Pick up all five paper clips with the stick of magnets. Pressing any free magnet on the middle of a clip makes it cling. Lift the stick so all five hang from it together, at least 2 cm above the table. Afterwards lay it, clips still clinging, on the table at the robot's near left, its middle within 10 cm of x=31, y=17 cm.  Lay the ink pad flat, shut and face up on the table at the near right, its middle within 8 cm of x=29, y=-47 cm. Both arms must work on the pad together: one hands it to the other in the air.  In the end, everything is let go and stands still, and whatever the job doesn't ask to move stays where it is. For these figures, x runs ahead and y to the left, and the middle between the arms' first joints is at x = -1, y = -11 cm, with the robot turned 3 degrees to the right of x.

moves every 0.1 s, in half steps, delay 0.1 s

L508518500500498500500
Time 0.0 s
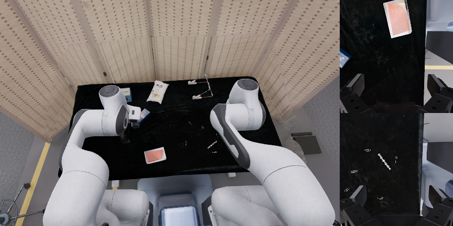C558 R566712357501600498505498400085e570626241 L444714354500600497502497400085e445626238

L518536498497496500500
L539578495496490499500
L554604497494486500500
L561624498494484500500
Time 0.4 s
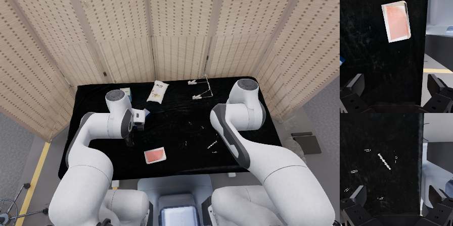C558 R566712357501600498505498400085e570626241 L449725353501600494508494400085e445624243

L564626498493484499500
L561622498494484497500
L558620498496484499500
L548614497497488500500
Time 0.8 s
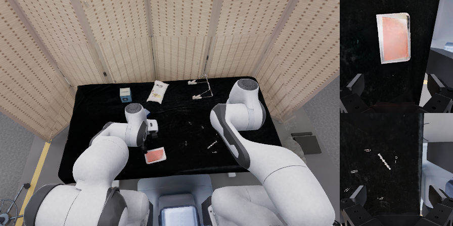C558 R566712357501600498505498400085e570626241 L462751351502599489519489402085e447620263

L540612498497494500500
L526588501
L519568503
L507532504
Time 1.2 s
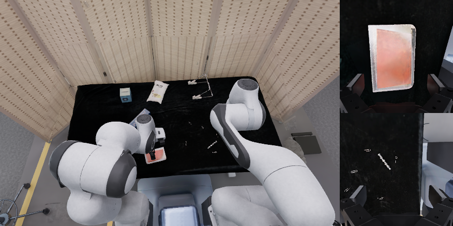C558 R566712357501600498505498400085e570626241 L469772350502599488523488403085e450620286

L504514501
hold
hold
hold
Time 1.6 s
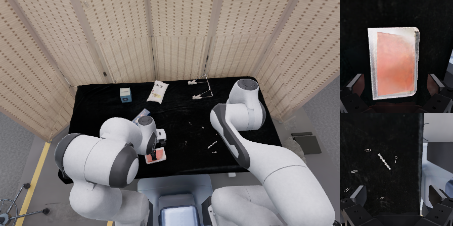C558 R566712357501600498505498400085e570626241 L470775351502599488523488403085e450621292

hold
L501508501
L501516501
L506534505
L507544507
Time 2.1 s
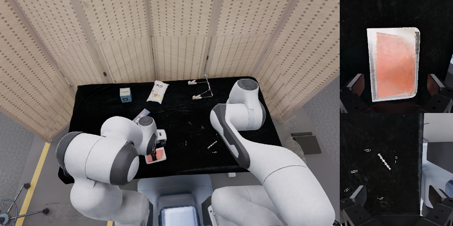C558 R566712357501600498505498400085e570626241 L470777351502599488523488403085e451622294

L506542505501498499500
L503534503
L501518496
L502512491
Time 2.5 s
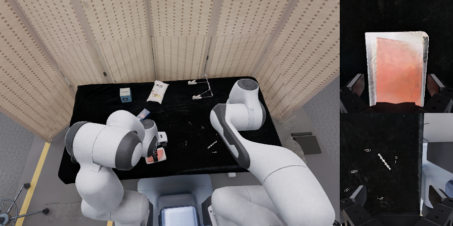C558 R566712357501600498505498400085e570626241 L471785351503599488524488404085e451625304

L502506489506500503500
L501506490509500502500
L501506490511500502500
L498506493511500502500
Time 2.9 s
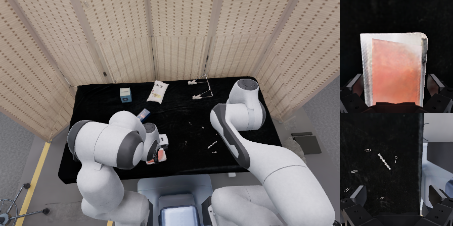C558 R566712357501600498505498400085e570626241 L472786349502600492524492403085e453626305

L498510496510500504500
L500514494509500502500
L500514497
L497510497
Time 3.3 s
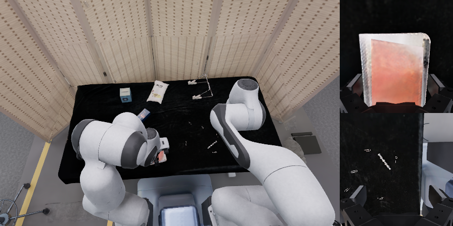C558 R566712357501600498505498400085e570626241 L472788348500600499524499403085e455626305

L496504499
L497504500
L497504500501500501480
L497504500501500501480
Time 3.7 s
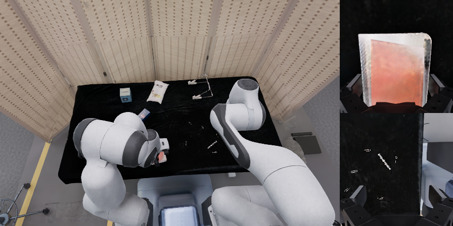C558 R566712357501600498505498400085e570626241 L472789348500600500524500403084e455627306

L497504500499498501482
L497504500497498500483
L497504500499500501483
L497506500
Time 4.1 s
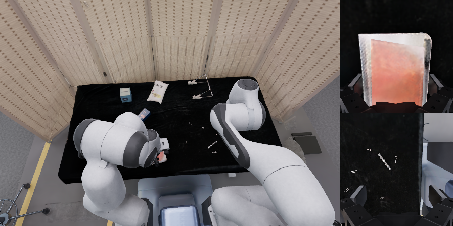C558 R566712357501600498505498400085e570626241 L472789348500600500524500403083e456627306

L499506499
L499506499
L499504499
L499504499
L499504499
L499504499
L499504499
L499504499
L499504499
L499504499
L499504499
R490512505500498506500 L499496499
R482524508499498510500 L499488499
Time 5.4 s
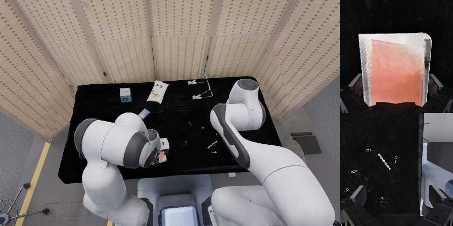C558 R566712358500600498505498400085e571626241 L472789348500600500524500403082e456626305

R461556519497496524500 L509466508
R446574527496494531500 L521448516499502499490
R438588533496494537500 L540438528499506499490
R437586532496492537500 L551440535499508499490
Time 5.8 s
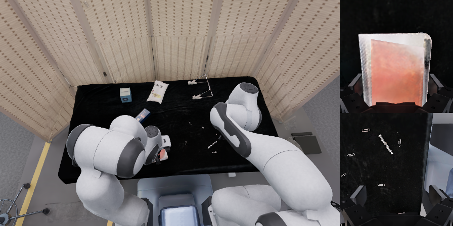C558 R557724361482598495509497400085e573623251 L476781351500600500522500403082e454623298

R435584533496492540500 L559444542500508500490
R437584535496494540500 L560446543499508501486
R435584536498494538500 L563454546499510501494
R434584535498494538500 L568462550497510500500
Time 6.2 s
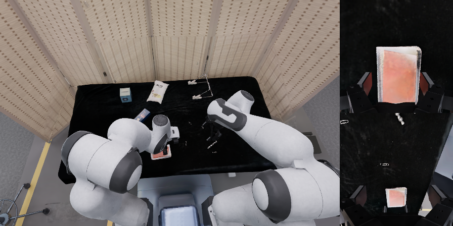C558 R544742367456589491515497401085e574619274 L488769360500600501516501401065e454621291

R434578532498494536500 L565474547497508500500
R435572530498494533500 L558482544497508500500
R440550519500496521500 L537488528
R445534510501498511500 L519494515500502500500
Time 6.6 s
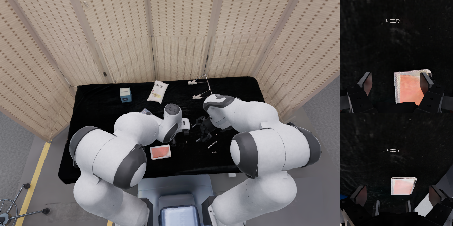C558 R530758372437576487520499402085e566622299 L501763369500600500509500400065e456623295

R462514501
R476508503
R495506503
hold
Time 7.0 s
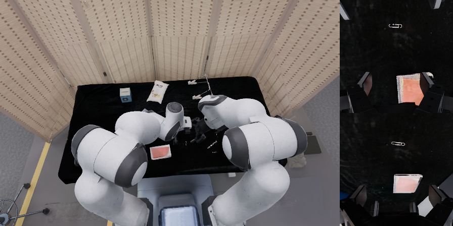C558 R524761373435574486520500402085e563624304 L502763370500600500509500400065e457623295

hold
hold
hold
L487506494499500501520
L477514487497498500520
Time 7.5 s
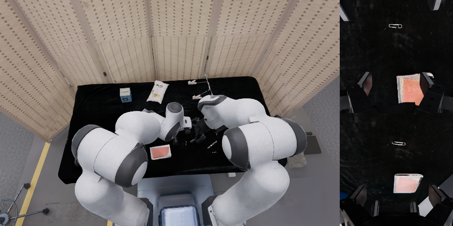C558 R523761373434574486520500402085e563624304 L502763370500600500509500400067e457623296

L449530473493496499517
L433540464491496498509
L418548456490494496500
L421548456490494496500
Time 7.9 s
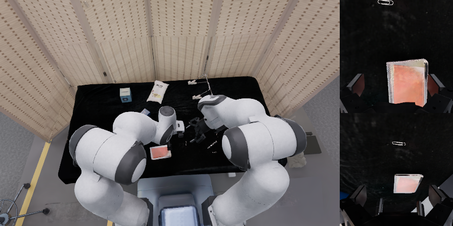C558 R523761373434574486520500402085e563624305 L491770364500600494512494401085e456623297

L436540464491496498500
L450532474493496499500
L477516487
L491506495
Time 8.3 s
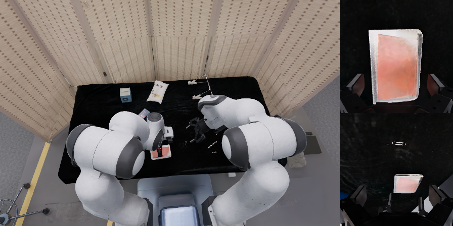C558 R523761373435574486520500402085e563624305 L478778357501599488515488402085e454624299

hold
hold
hold
hold
L503506500
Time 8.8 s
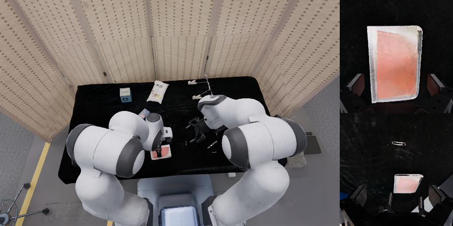C558 R523761373435574486520500402085e563624305 L478778356501599488516488402085e454624300

L506514503
L509528505
L512536508
L509532502
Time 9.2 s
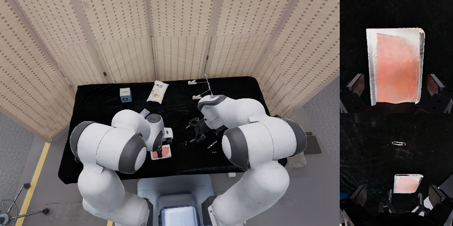C558 R523761373435574486520500402085e563624305 L479782357501599488515488402085e455625303

L505522497
L502510491503500500500
L502506489506500500500
L501506487510500501500
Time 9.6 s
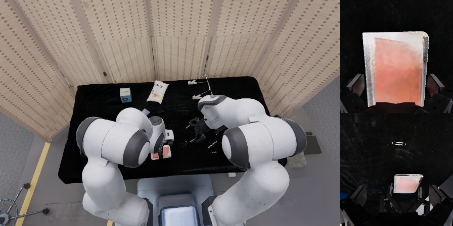C558 R523761373435574486520500402085e563624305 L480786356502599489515489402085e457627307

L501504490511500502500
L500506492511500502500
L498508493511500502500
L498512496509498502500
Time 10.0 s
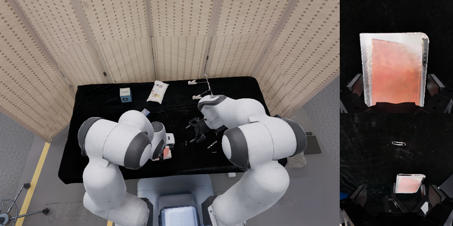C558 R523761373435574486520500402085e563624305 L480787354501600496515496401085e458627307

L500514494
L501510499
L499504501
L499504501
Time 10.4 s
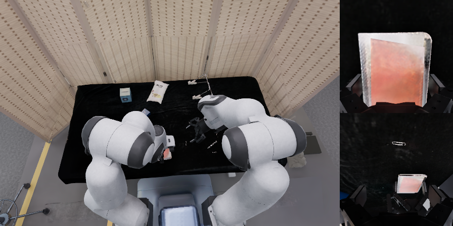C558 R523761373435574486520500402085e563624305 L480789353500600499516499401085e460628308

L499504501
L499504501501500501480
L499502501501500501480
L497504500500500500482
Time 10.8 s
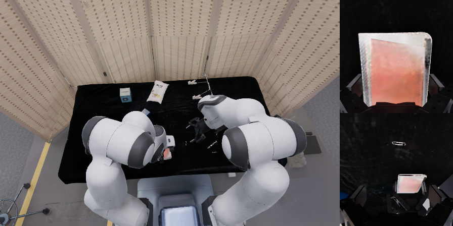C558 R523761373435574486520500402085e563624305 L480789353500600500516500401083e460628307

L499502499500500500483
L499502499500500500483
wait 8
L499496499
L499490499
L499484499
L501476501
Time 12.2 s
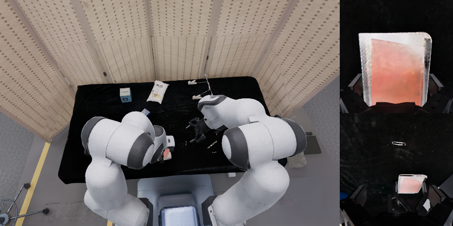C558 R523761373435574486520500402085e563624305 L480788353500600500516500401082e460628307

L501482501
L500490500
hold
hold
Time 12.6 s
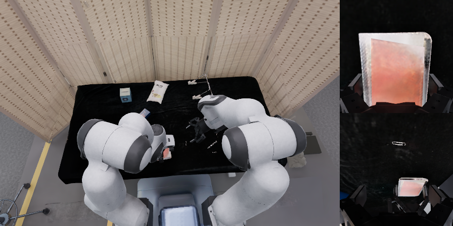C558 R523761373435574486520500402085e563624305 L480786353500600500516500401082e458626304

L502498504
L502498504
hold
hold
hold
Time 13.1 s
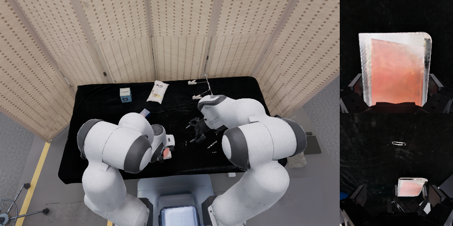C558 R523761373435574486520500402085e563624305 L480786353500600500516500401082e458626303

L503490503
L506482503
L516462512500502500490
L526450518
L538440529500504500490
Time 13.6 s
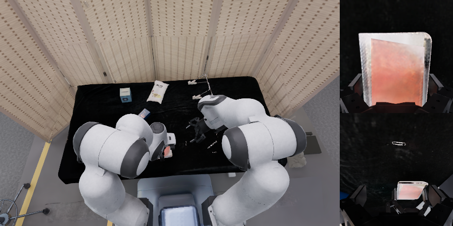C558 R523761373435574486520500402085e563624305 L482780355500600500515500401082e457624299

L543440530
L549448533499504501490
L550454534
L554464538499504501490
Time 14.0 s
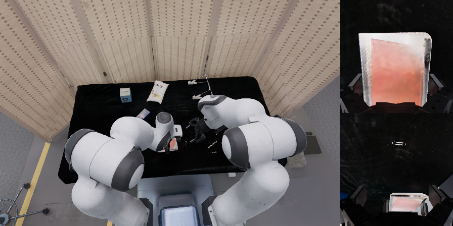C558 R523761373435574486520500402085e563624305 L492768362500600500512500401082e455622293

L553472540499506499490
L541484532
L529490521
L513496506
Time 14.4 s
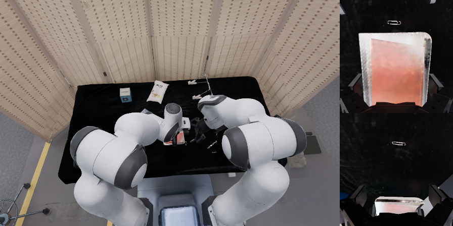C558 R523761373435574486520500402085e563624305 L501763369500600500509500400082e457623294

L504498501
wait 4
R496498499
R493498499
R483496498
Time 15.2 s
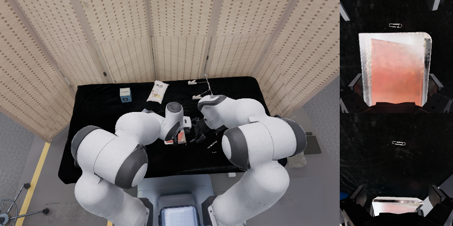C558 R523761373434574486521500402085e562624305 L502762370500600500509500400082e457623295

R477496496
R477496493
R481498491
R488498489
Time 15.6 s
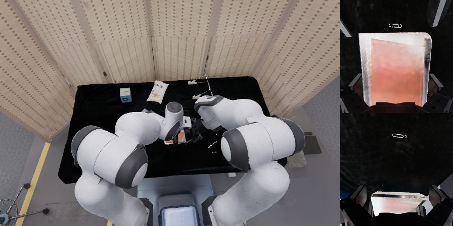C558 R519761372435574486521500402085e562624304 L502762370500600500509500400082e457623295

R489498488500504500500
R490498491500510500500
R487498494500512500500
R484498497500512500500
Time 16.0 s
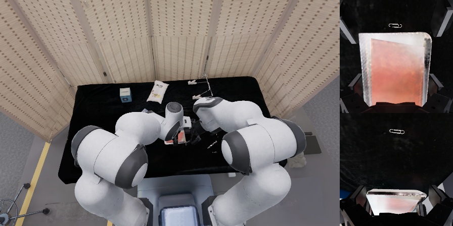C558 R516761371434574489516500401085e562624302 L502762370500600500509499400082e457623295

R481498497500510500500
R483498498500508500500
R482498500
R484498499
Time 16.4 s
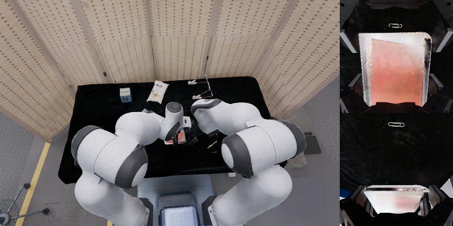C558 R513761370433574493510500400085e561623301 L502762370500600500509500400082e457623295

R487500499
R494500500500502500480
R499500501500502500480
R500500500500502500482
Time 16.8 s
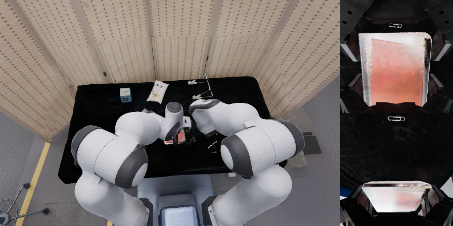C558 R511761370433574494509500400083e560623301 L502762370500600500509500400082e457623295

R500500500500500500482
R500500500500500500482
hold
L501500499500500500514
hold
L501496499
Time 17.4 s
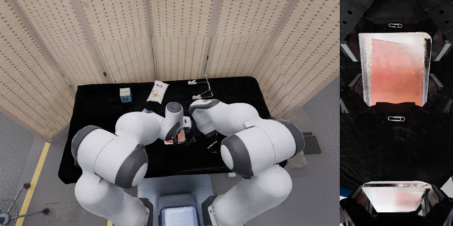C558 R511761370433574494509500400083e560623301 L502762370500600500509500400084e457623295

L500492500
L497482500
R503500500 L496474499
R528504496 L496474499
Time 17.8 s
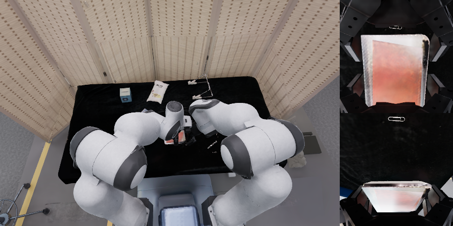C558 R511761370433574494509500400083e561623301 L503760370501600500509500400085e457622293

R553508491 L496480499
R597514485 L496490499
R617514481 L497494500
R626516479 L507498498499498501500
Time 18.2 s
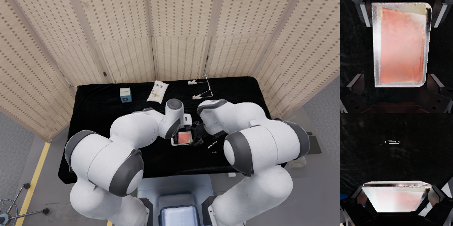C558 R525764369433574494509500400083e564623301 L503756370501600500509500400085e455621290

R622516478 L518502498499496501500
R621516479 L558518495499484501460
R624518479 L586532497501472501460
R624518482 L613542497501468501460
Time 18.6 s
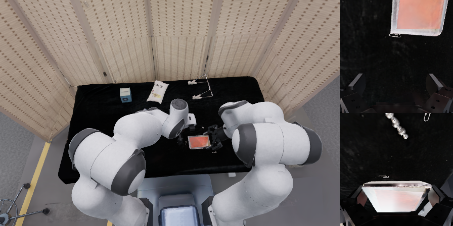C558 R551767365433574495508500400083e571624303 L511757369500600499519499402078e458623293

R624518482 L617542498501464501467
R622518481 L616540499499462501475
R622518481 L618542501500464503484
R618524482 L610546500500468503492
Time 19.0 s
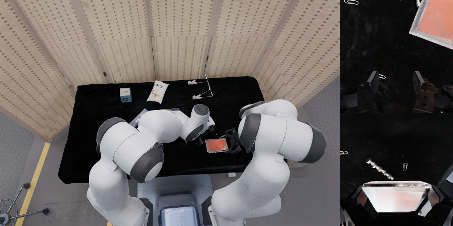C558 R578771361433574495508500400083e577627310 L536765367501600499546499411044e470629303

R611530484 L606546501501470501500
R596540486 L582548501501480501500
R586546488 L564550504500492503500
R560542492 L533536505
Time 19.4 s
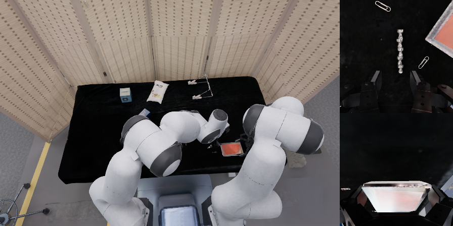C558 R600779357433574494509500400083e584634321 L558775366501600499561499421040e483639310

R539536495 L515520508
R511522502 L497504506
R501518501 L496502504
R499510501 L495502503
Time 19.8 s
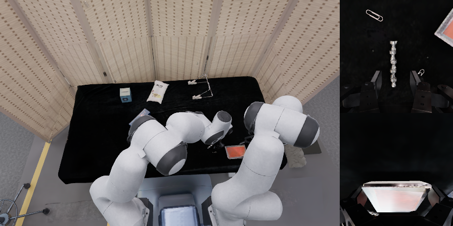C558 R607786356433574494509500400083e588641328 L561778366500600499562499421040e487643312

R503506500 L495502503
L495502503
L495502503
L496502502
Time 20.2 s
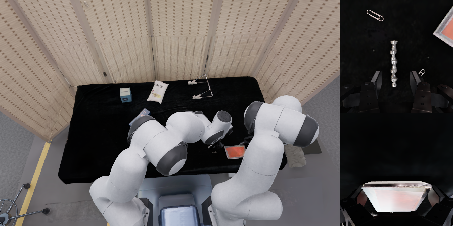C558 R607787356433574494509500400083e589641328 L561778366500600499562499421040e487643312

hold
hold
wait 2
R501500501501500499514 L501506501
L503512503
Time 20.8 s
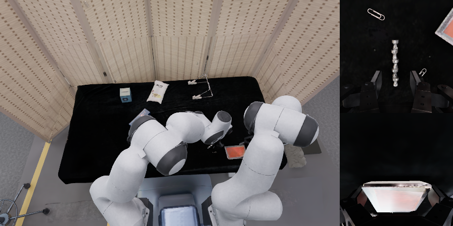C558 R607787356433574494509500400083e589641328 L561779366499600499562500421040e487643312

R501498501 L506524505501498499500
R500494500 L507530507
R506482500 L506530505
R510468501 L504524504
